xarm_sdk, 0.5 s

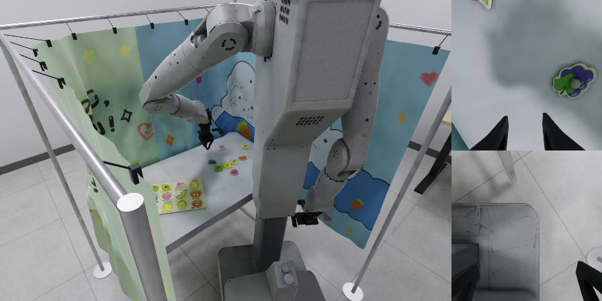R 85 -210 -210, 39 0 -92, 0 -100 0, 89. L 478 277 77, 2 -2 -100, -95 -31 -1, 32. Base. Head 17 69. Camera -868 326 968, 82 -10 -56, -12 -99 0
right.set_servo_cartesian([85.2, -210.3, -210.2, -179.8, -22.8, -0.3])
right.set_gripper_position(840)
left.set_servo_cartesian([478.3, 277.2, 77.5, -179.4, -1.4, -72.2])
left.set_gripper_position(300)
base.move(0.0, 0.0, 0.0)
head.move(17.3, 68.9)

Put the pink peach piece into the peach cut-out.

right.set_servo_cartesian([85.1, -210.3, -210.4, -179.7, -22.7, -0.3])
left.set_servo_cartesian([527.4, 234.4, 77.4, -179.8, 0.0, -73.8])
left.set_gripper_position(310)
head.move(17.3, 69.1)
